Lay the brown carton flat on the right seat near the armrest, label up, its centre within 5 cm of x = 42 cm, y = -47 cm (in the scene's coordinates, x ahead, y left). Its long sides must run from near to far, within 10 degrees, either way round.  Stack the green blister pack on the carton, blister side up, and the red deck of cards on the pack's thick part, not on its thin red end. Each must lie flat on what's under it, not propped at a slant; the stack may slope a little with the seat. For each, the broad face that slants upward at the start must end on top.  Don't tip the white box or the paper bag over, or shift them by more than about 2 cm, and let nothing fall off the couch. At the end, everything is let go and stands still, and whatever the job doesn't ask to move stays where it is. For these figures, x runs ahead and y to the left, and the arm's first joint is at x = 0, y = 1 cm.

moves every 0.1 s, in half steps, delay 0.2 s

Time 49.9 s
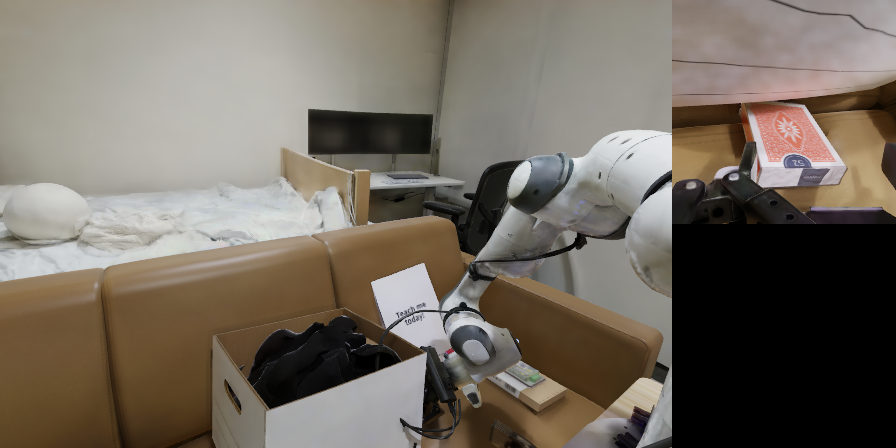C515 R546678436427566515478455587089e604525393

R501494502
hold
hold
hold
R502500495
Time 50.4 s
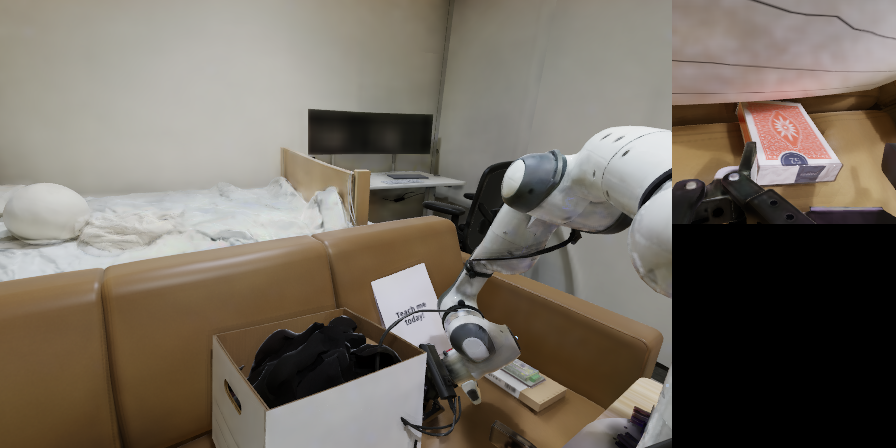C515 R546677437427567515477456587089e602524394

R502500495
R500500496
hold
hold
hold
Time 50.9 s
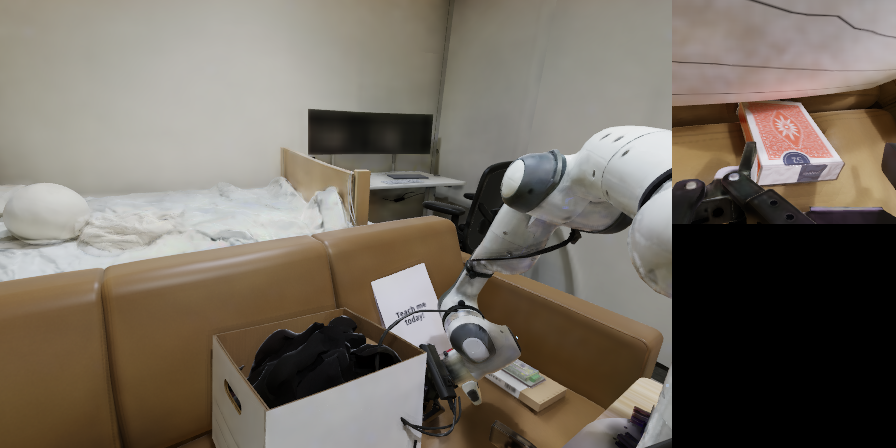C515 R546677437427567515478456587089e601523394

hold
R498506497491496491500
R496514493479494482500
R497522490468488472500
R495528491462484464500
R492530498461484460500
R491532500464486460500
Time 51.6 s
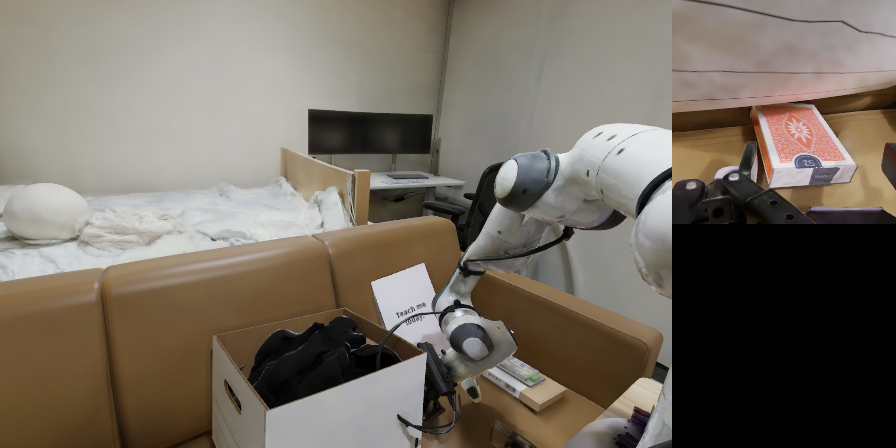C515 R546679434431572503472469591089e595523394

R495528503474490469500
R497528502485494481500
R497528502492498490500
R498530501495498496500
R498532501
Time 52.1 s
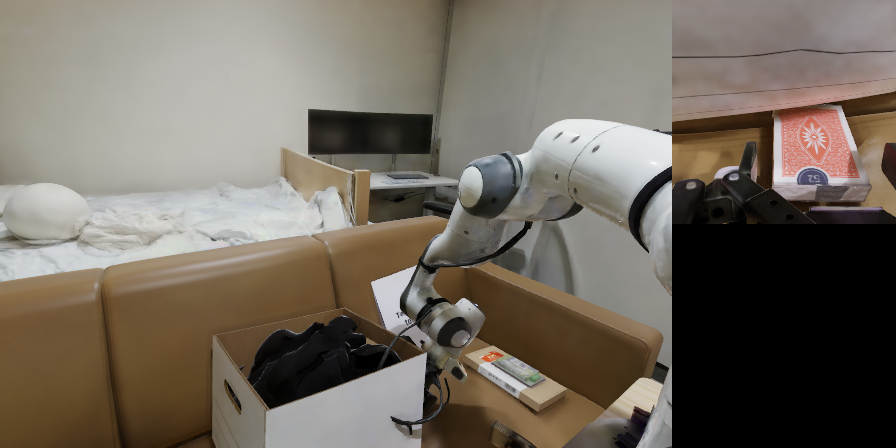C515 R543681433444582488463488592089e580522392

R497530502
R496526505
R496522505
R494520506
R494520506
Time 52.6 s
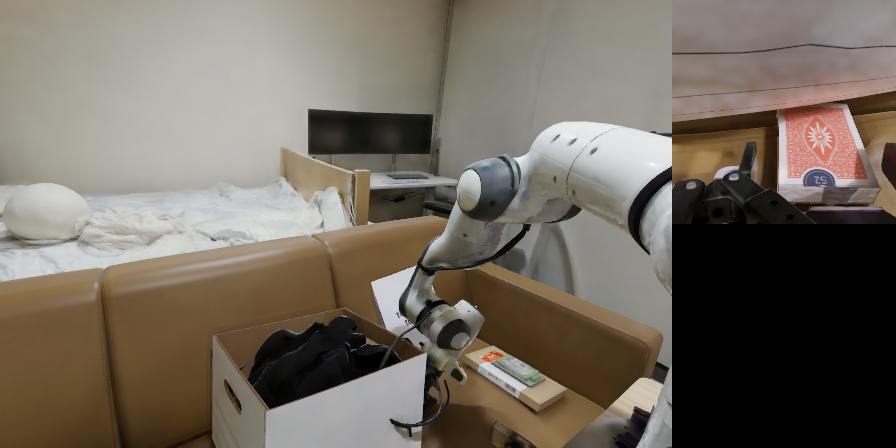C515 R544682433444582488463489592089e580523392

R496520505
R496518505
R497516502
R497510502
R498504501
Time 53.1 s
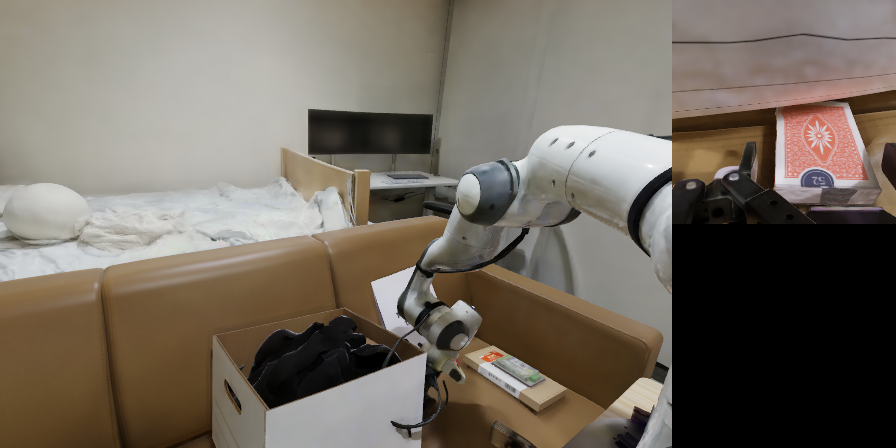C515 R543684433445583487462490592089e580525392

hold
R501496502
R500494500
R502496499
R502496499
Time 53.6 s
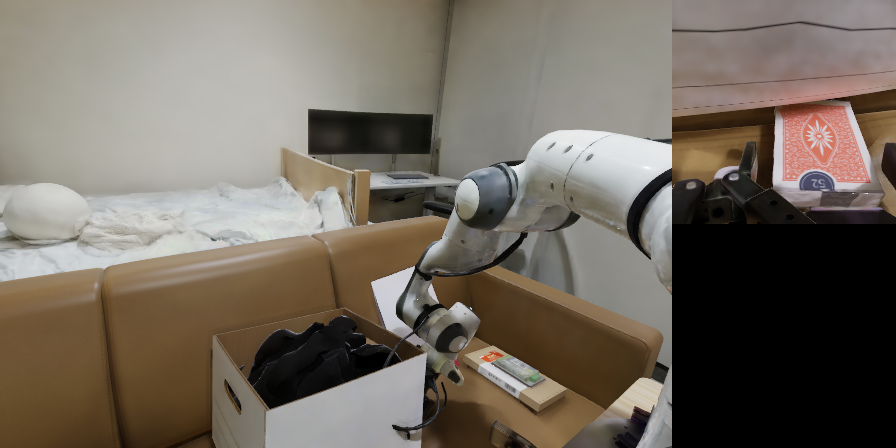C515 R543685434445583487462490592089e579527392

R502496499
R502496499
R502496499
R501496497
R501496497
R502496499
R501496497
R501496497
R501496497
R501496497
R501496497500502500460
R501496497500502500460
R502498499500502500460
R500498500500500500460
R500500500500500500460
R498500501500500500460
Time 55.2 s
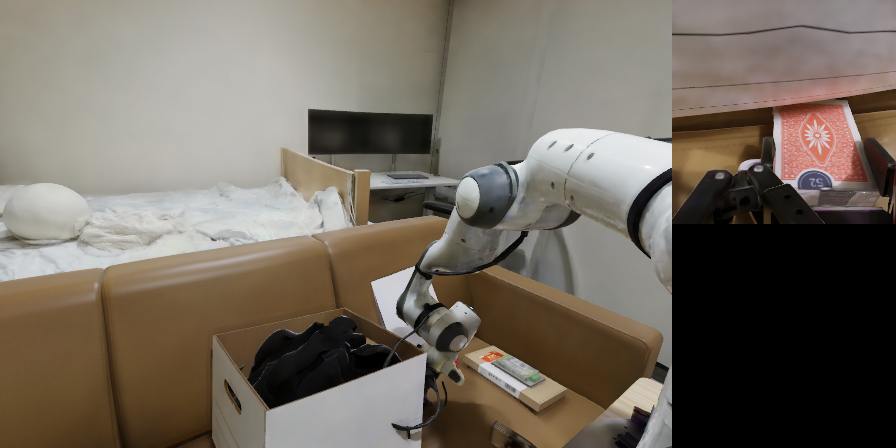C515 R543685433445583486462490592066e580526392

R498500501500500500460
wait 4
R509488504
R518476508
R531462510
R541450512
R553426509
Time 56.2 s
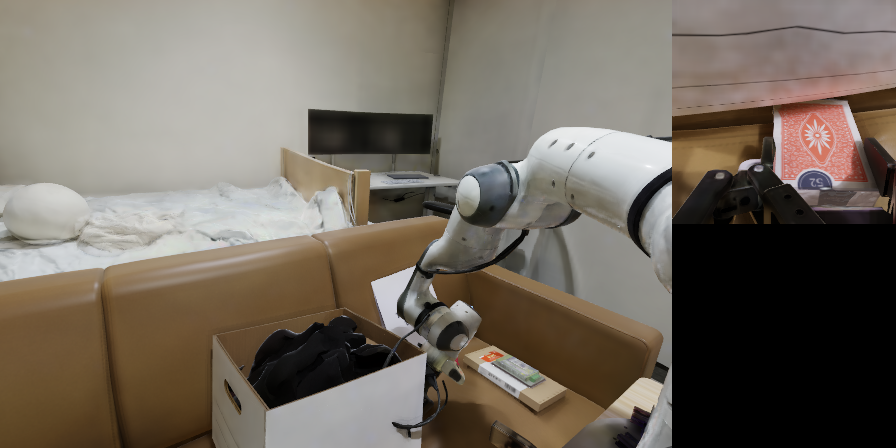C515 R544683434445583487463490592066e580523392

R561406512
R571386513
R579372513
R583378513498504505490
R586388511498512508490
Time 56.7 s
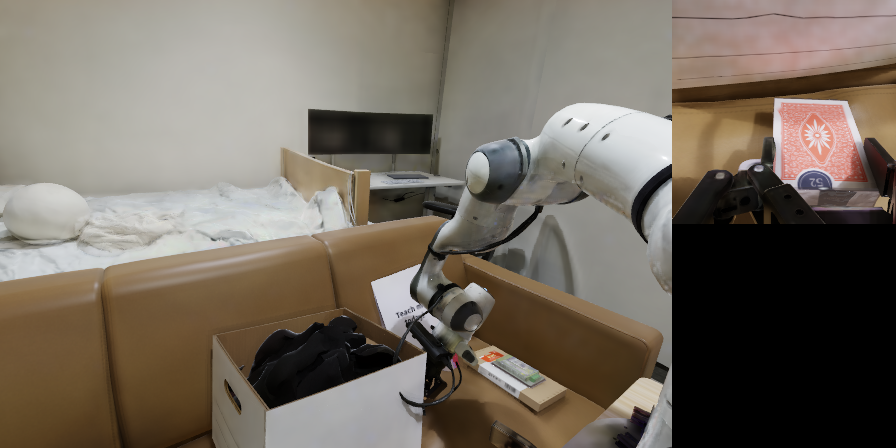C515 R555669439446583488463489592066e585512392

R588416510497522515490
R590438509498530522490
R565464505499526519490
R561470512503530521490
R559472520504534523490
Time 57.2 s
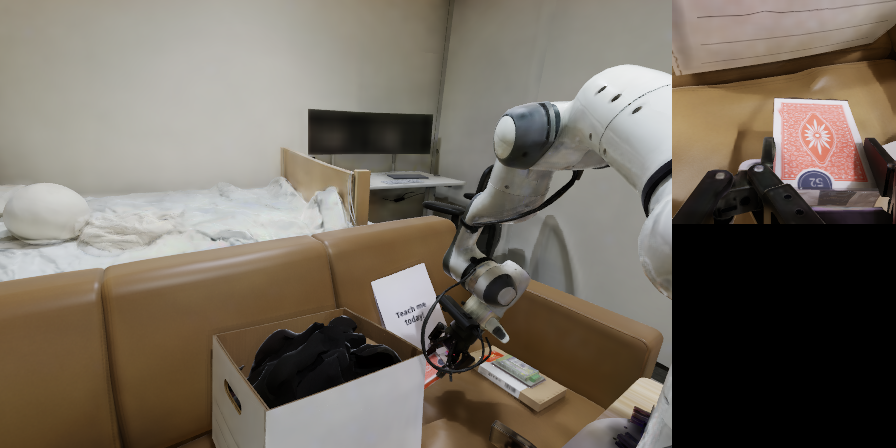C515 R572653442439579494478489597066e596499391

R540474519505526518490
R550470525506528519490
R558464530508532523490
R544470526508526518490
R557470528507530521490
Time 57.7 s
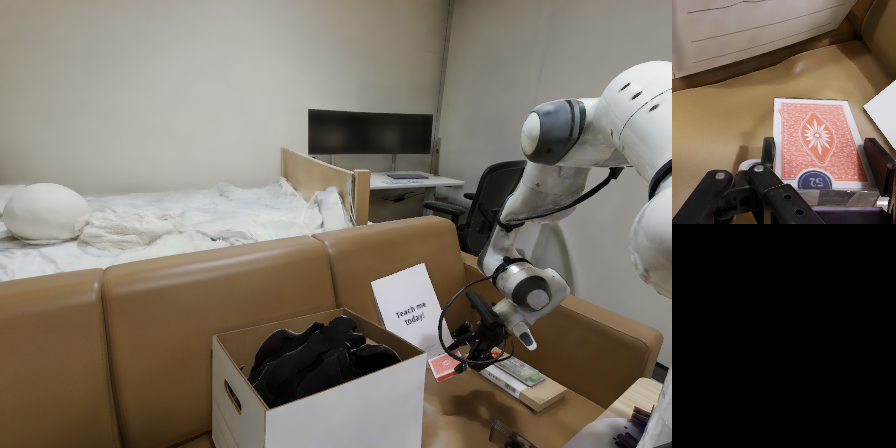C515 R584650444431572506498489599066e608498390

R565472530508534523490
R548476528508528518490
R560484530508530518490
R567492534507534521490
R554496532507528517490
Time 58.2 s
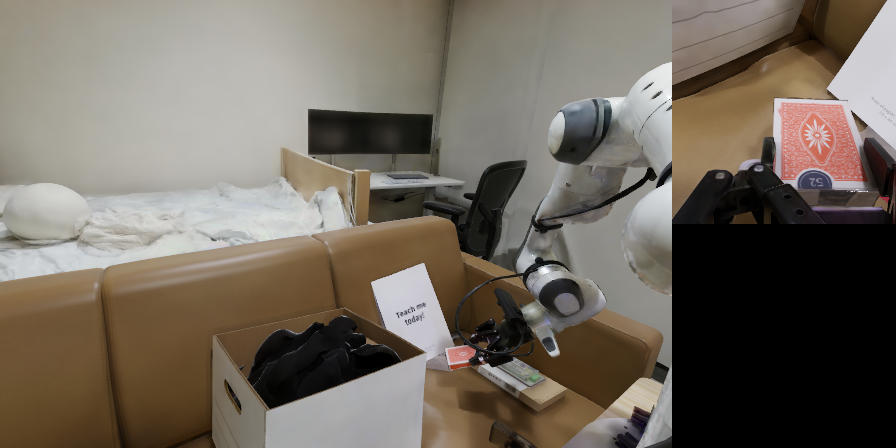C515 R596645447426563521519490598066e618497388

R564504533506532519490
R573508537505536522490
R560510538505530518490
R570512543506534519490
R577514548505536522490
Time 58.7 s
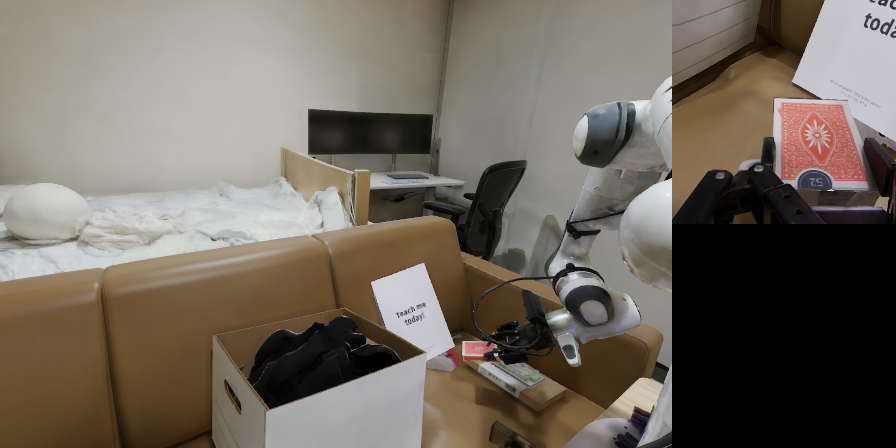C515 R608643449425555536538492592066e628499385

R564514545505532518490
R574514546505534520490
R581514546503538521490
R567514545504530519490
R573524544505532518490
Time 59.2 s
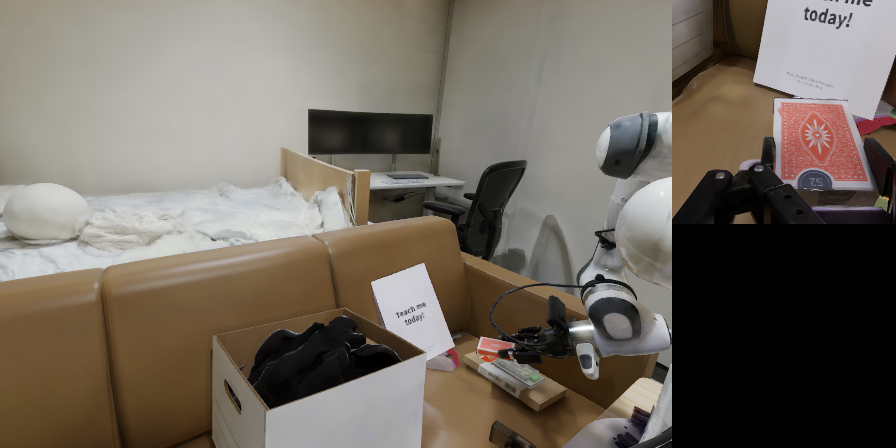C515 R621643453428547551557497582066e637503382

R573532544505532518490
R570538543505532518490
R565542539505528518490
R555542538504524516490
R547538535504520511490
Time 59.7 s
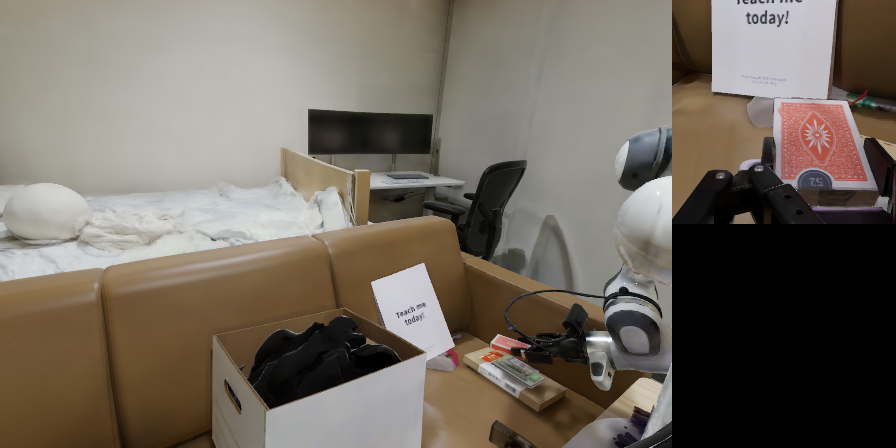C515 R633646456434540564571503571066e643510379

R539534533505518509490
R532530533505514509490
R528526530504512507490
R526526527504512507490
R528524526506512506490
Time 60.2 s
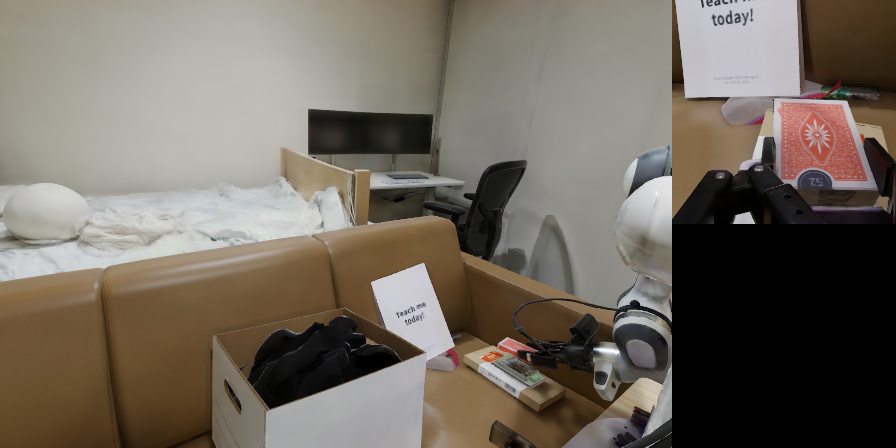C515 R639650458438537570576507564066e647516377

R527524524506512506490
R523522521505510504490
R518520520505508504490
R513516520504506503490
R511514519504506503490
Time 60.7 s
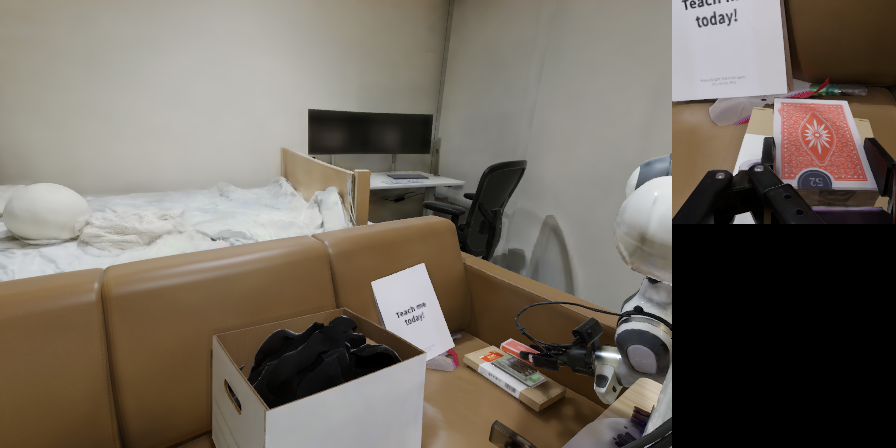C515 R642651459440535572579509561066e648519376

R510512517505504502490
R510512517505504502490
R508514514
R505512509
R504508503
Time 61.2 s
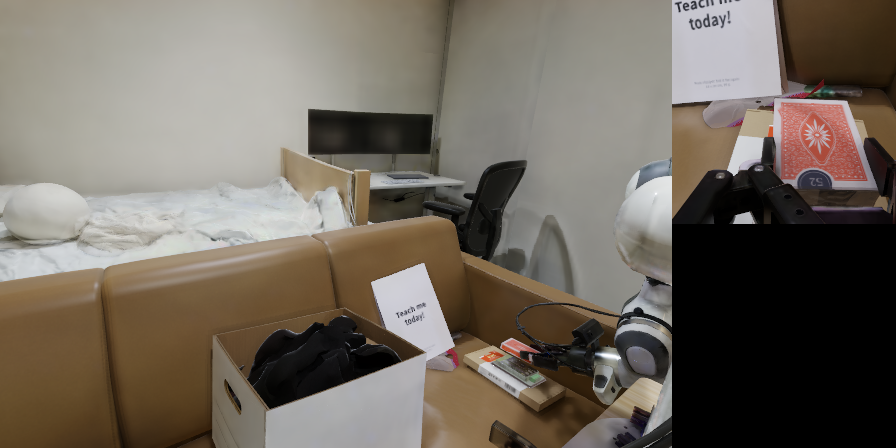C515 R643652461441534574580509560066e648521376

R503502501
hold
R500494500
R499494498
R496496497
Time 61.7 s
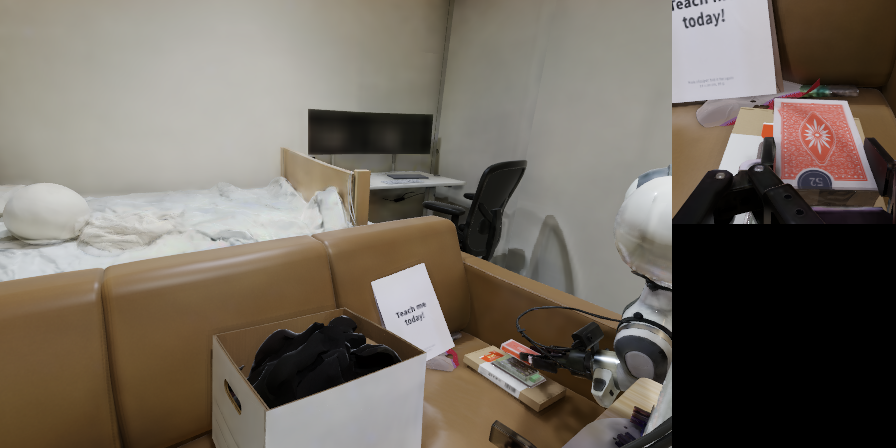C515 R643654462442533574580508559066e648524376

R496496497
R498496497
R498496497
R498496497
R498496497
R498496497
R498496497
R498496497
R498498497
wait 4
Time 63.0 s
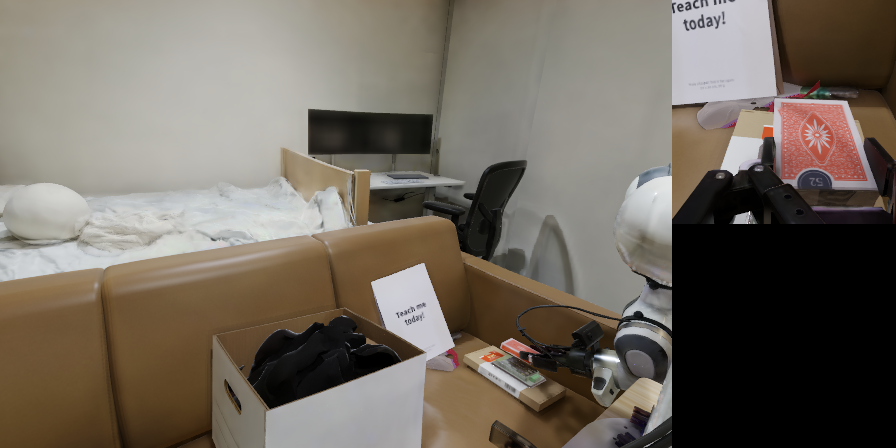C515 R643653462441532574580509559066e648523376

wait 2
R501516497497500502490
R500526496495500503490
R499534494493500504490
R501540493491500505490
R502542495491500505490
R503540498491500505490
R504538503493500504490
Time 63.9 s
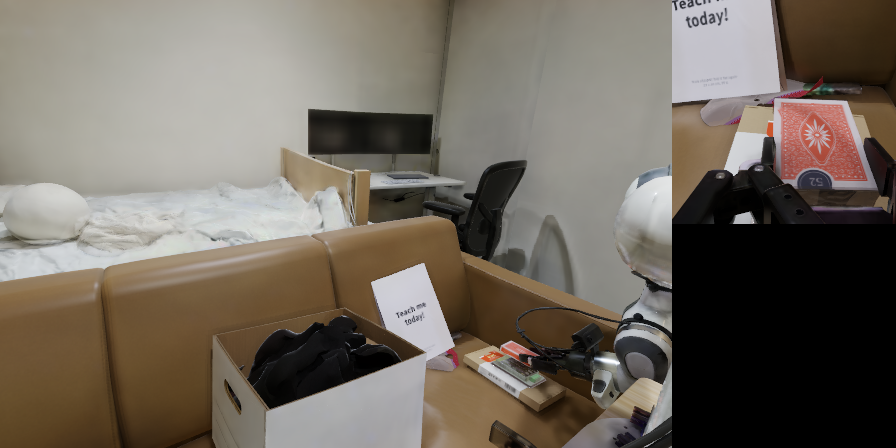C515 R642655460441533574580510559066e648524376

R506540506495500503490
R506542506
R506538506
R506532506
R507526508
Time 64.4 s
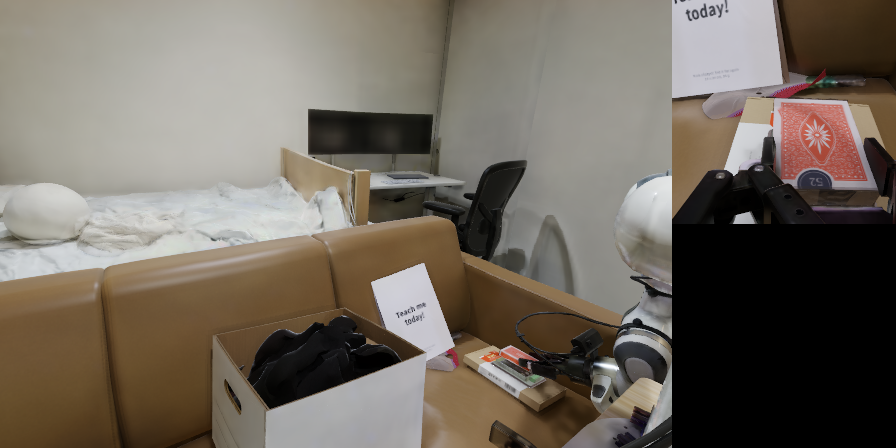C515 R642658459441533574580512559066e648526376

R507522508
R507522508
R507522508
R506520506
R503516505
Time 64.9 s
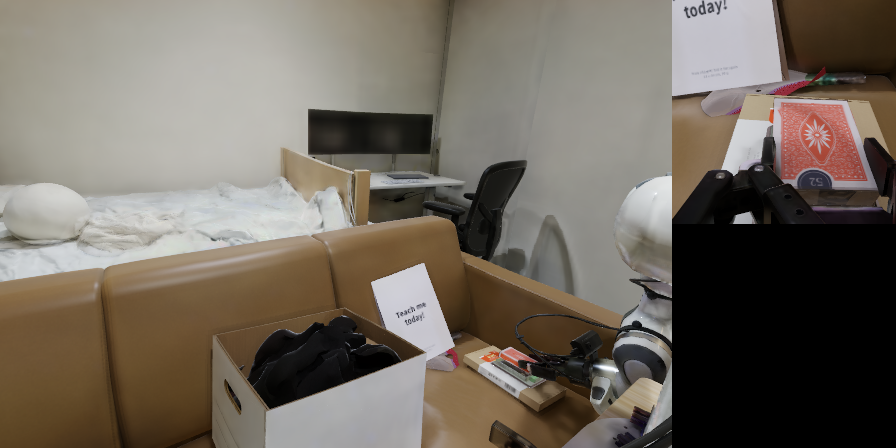C515 R642659460441533574580513558066e648528375

R502510503
R501504502
hold
hold
hold
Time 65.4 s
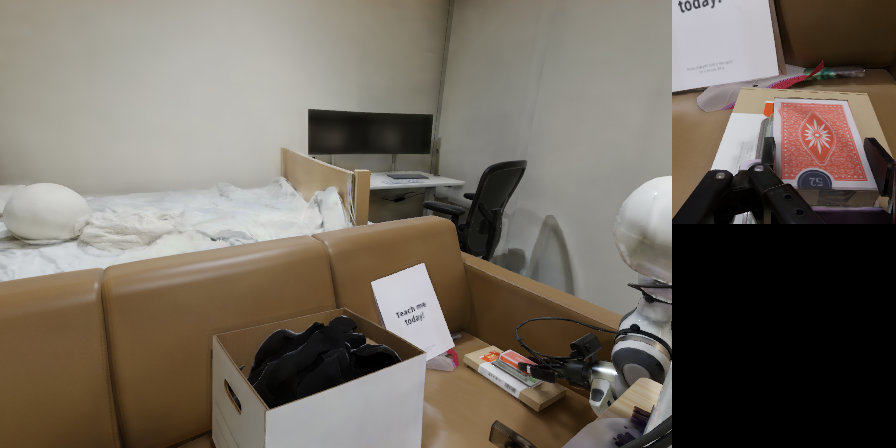C515 R643662461441534573580513558066e648531375

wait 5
R499498498
R499498498
R499498498
R499498498
R499498498
R499498498
R499498498
hold
R499496498500500500523
R500496500500500500523
R500496500500500500523
R500496500500500500517
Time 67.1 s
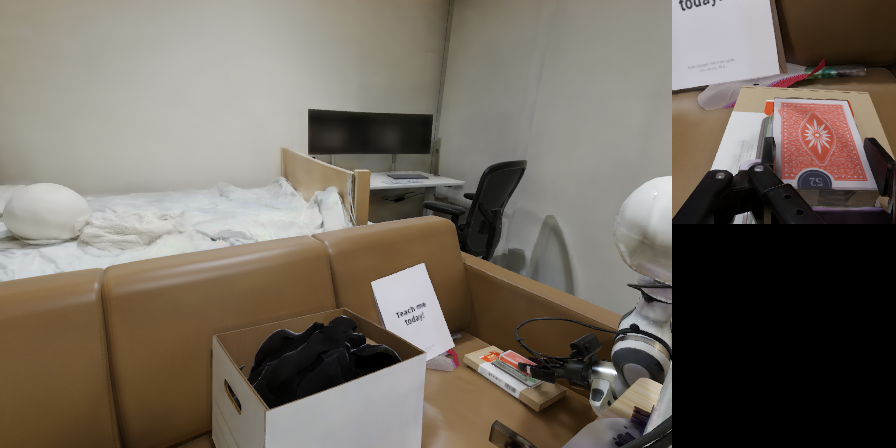C515 R643662460441534573580514559072e648531375

R503490496500500500508
R505482493
R516458487
R524436482
R535406476
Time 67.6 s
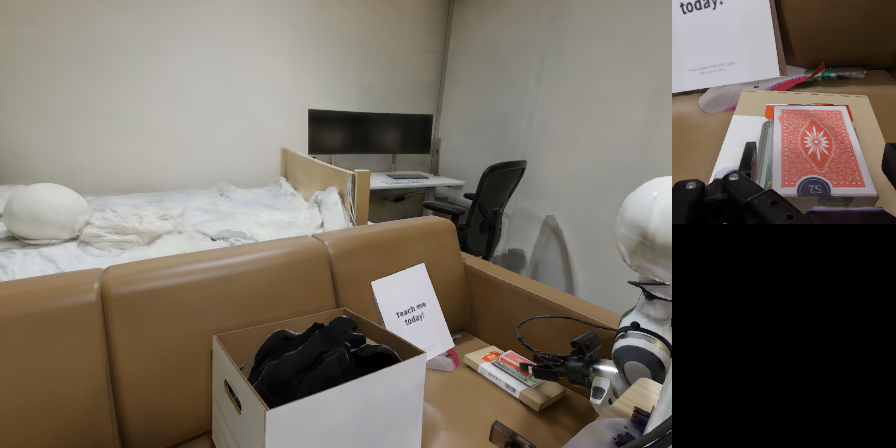C515 R643660460441534573580514559089e648527375

R539384471
R527406474
R512434480
R497466486501500506500
R491488491501498506500
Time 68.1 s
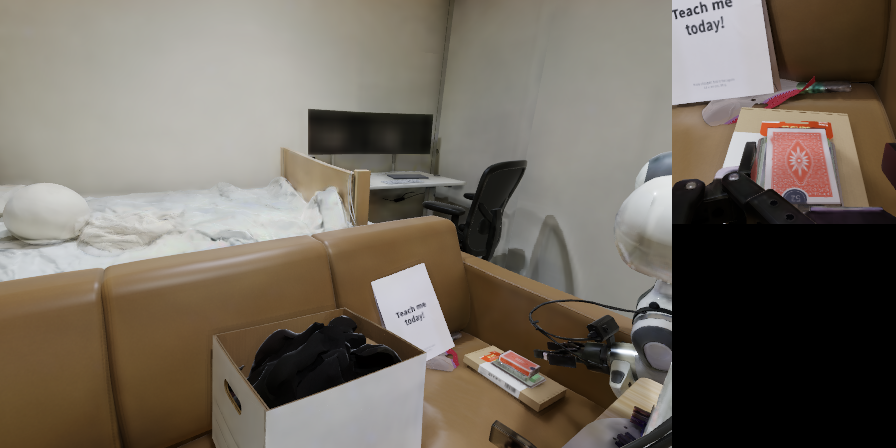C515 R650645457442536573580512558089e650515374

R491496496503498505500
R495496498503498505500
hold
hold
R504502503
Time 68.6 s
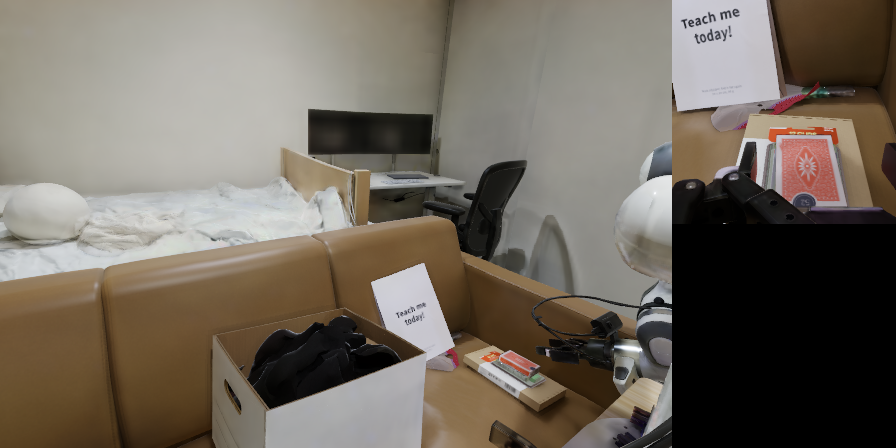C515 R648643456441535572580514559089e650512374

R504502503
R504504503
R504504503
R502504503
R503504505
R502504503
R502504503
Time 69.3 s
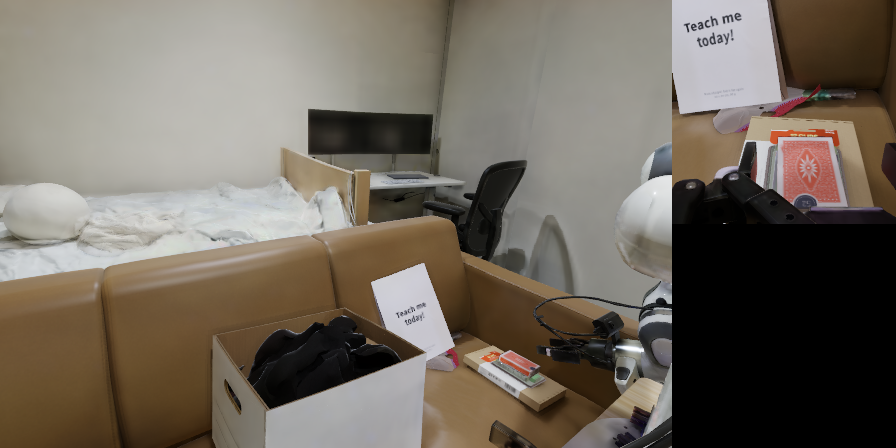C515 R649643456440534572580514559089e650512373

hold
hold
hold
hold
hold
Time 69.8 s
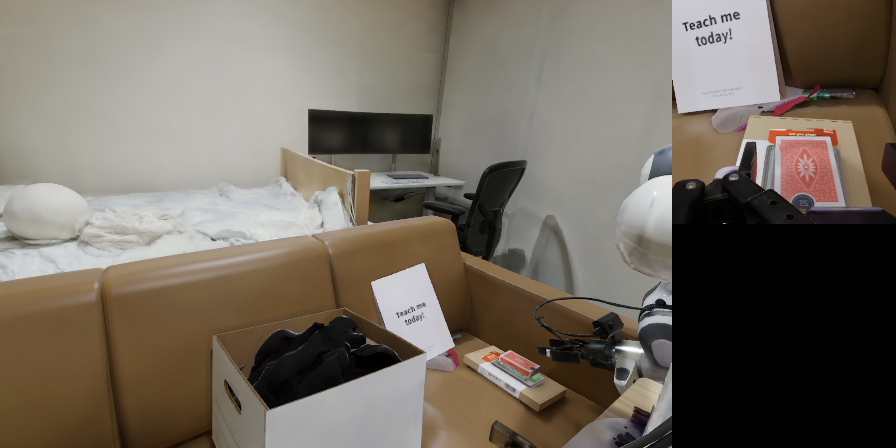C515 R649644456440534572580514559089e650513374

hold
hold
hold
hold
hold
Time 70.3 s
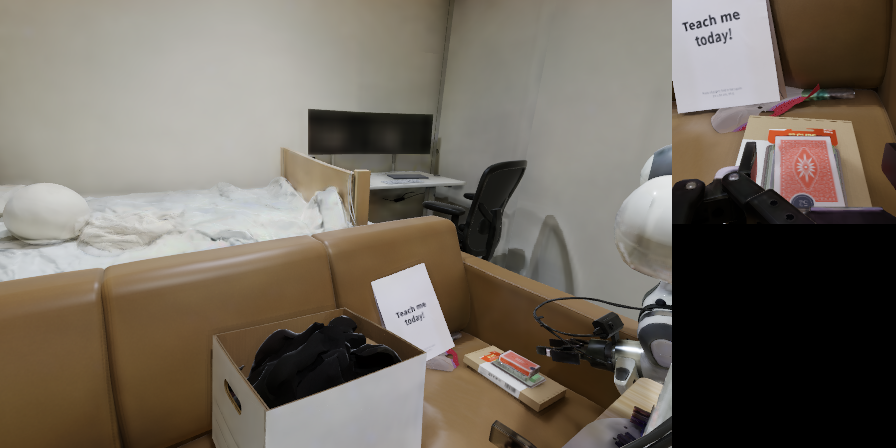C515 R649643456440534572580514559089e650513374

hold
hold
hold
hold
hold
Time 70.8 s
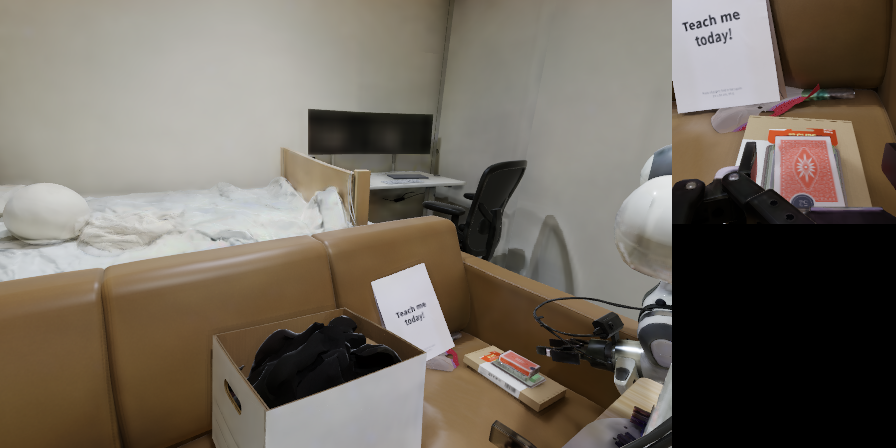C515 R649643456440534572580514559089e650513374

done
